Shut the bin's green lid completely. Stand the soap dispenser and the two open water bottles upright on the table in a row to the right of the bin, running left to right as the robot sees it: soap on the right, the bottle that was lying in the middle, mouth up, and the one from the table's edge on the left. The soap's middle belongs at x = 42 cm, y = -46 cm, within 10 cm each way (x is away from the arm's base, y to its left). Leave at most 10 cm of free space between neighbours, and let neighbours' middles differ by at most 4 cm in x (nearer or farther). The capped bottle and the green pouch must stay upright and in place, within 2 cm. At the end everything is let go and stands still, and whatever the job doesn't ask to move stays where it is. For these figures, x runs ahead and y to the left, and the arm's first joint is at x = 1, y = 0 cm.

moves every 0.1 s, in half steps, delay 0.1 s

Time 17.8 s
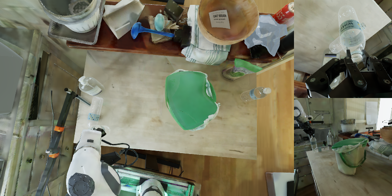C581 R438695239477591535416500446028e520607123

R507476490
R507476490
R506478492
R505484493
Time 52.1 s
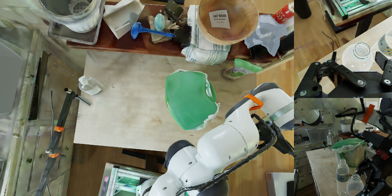C581 R613711221461575446421503561081e537638208

R472360515537476499500
R456374518539466508500
R440410524534462511500
R429438528528462512500
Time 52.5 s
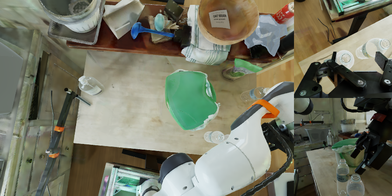C581 R609691226466585459416492554081e530624199

R434462527522466511500
R433476529520466509500
R434482532520466509500
R433484533521466508500
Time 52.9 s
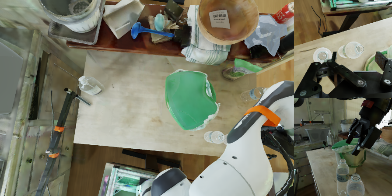C581 R597683232465587466411479540081e525616190

R430484537523468506500
R430482537523468506500
R429482535525468506500
R455488522518474503500e495472441
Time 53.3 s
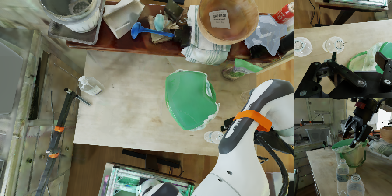C581 R585681239463588471408470525081e521611183

R455488522518476503500
R451488524520474502500
R441488532522472503500
R461490521517478500500
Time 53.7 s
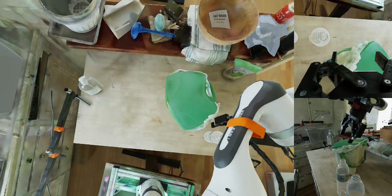C581 R574679244462589476408464512081e520608176

R456490525519478501500
R450490529520476502500
R440490536524474504500
R456492528520478502500
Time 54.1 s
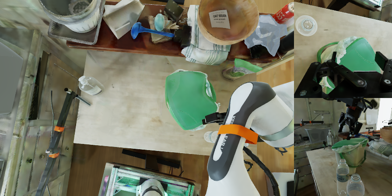C581 R565678248461590480408460499081e519606170

R451492532521478505500
R446492535523478506500
R435492544526476508500
R450494536521480505500
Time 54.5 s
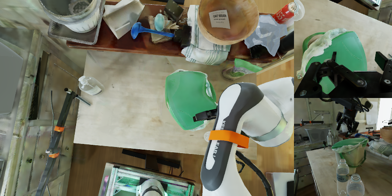C581 R555677253459590484411457486081e519605165

R448494536521480505500
R444496539523478506500
R433494543527476507500
R449496538523480506500
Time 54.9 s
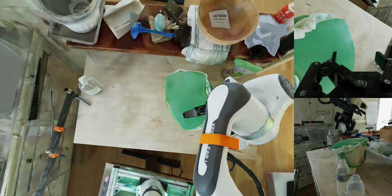C581 R544676258457589488415455474081e518604162

R446496535523480506500
R444496539524480507500
R433496543527478507500
R448498536521482505500
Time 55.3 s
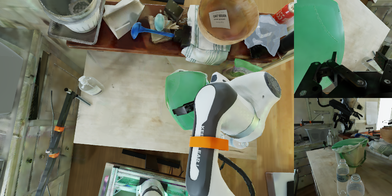C581 R533675263453588492420454461081e518604160

R445498537521480505496
R441498539524478507500
R433498543527476507500
R450500536521482505500
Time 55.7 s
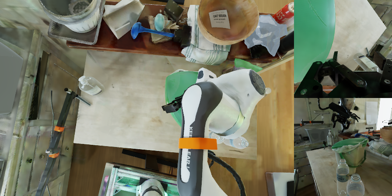C581 R521674268450586495426455450077e518604159

R448500536523482506500
R442500540524480507500
R431500542527476507500
R448502536522480503500
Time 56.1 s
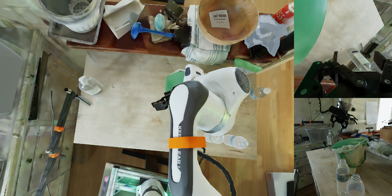C581 R510674272446584498434456439077e517603158

R445502537524480504500
R441500539525480506500
R431500542527478507500
R449502535523482506500
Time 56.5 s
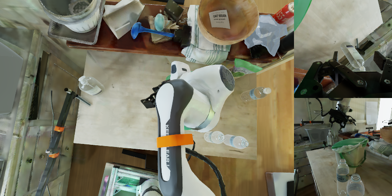C581 R499674276443582501442460429077e516603159

R446504535523480506494
R441504539525478506494
R432506545527476507495
R447508541524480504500
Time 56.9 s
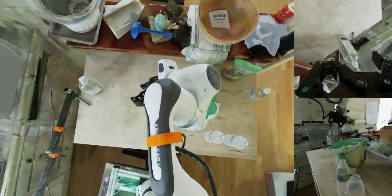C581 R487673279438579502451464421071e515603159

R445510544524480504500
R441512546525480503500
R431512549528476505500
R446514545522482503500
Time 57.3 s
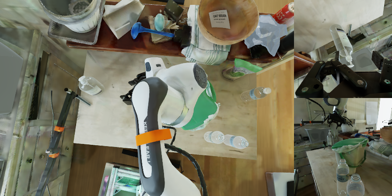C581 R476672282434575504461470413071e513603161

R445516547522480503500
R441516549525478503500
R430512554528476505500
R447512551525482503500
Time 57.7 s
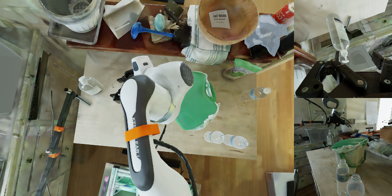C581 R465673284430571504471476407071e511604163

R442512555525480503495
R439510555528480502495
R437510556528478502500
R442510555525480503500
